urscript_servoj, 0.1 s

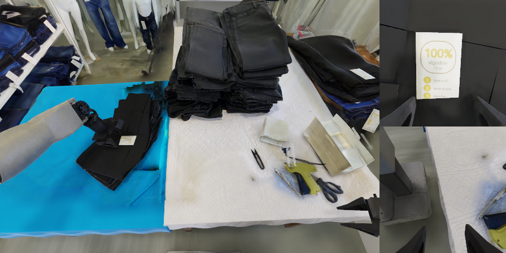R joints 47 -41 -31 117 -6 0 79, 259 -388 156, 13 71 -70, 98 -18 0, 41. L joints 52 57 -76 -67 12 -6 66, 588 398 58, -6 -40 -91, -99 10 2, 63. Torso joints -227. Base. Head 0 55. Camera 160 60 775, 57 2 -82, 0 -100 -2
servoj([0.8239, -0.7232, -0.5398, 2.0350, -0.1104, 0.0054, 1.3838]) # right
rq_move(137) # right
servoj([0.9029, 1.0008, -1.3289, -1.1710, 0.2038, -0.1072, 1.1515]) # left
rq_move(77) # left
set_torso([-0.227])
set_base([0.000, 0.000, 0.0000])
set_head([0.0000, 0.9533])

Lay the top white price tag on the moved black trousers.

rq_move(136) # right
servoj([0.9258, 1.0483, -1.3117, -1.2266, 0.2142, -0.0937, 1.1862]) # left
rq_move(74) # left
set_base([0.000, 0.000, -0.0007])
set_head([0.0000, 0.9554])
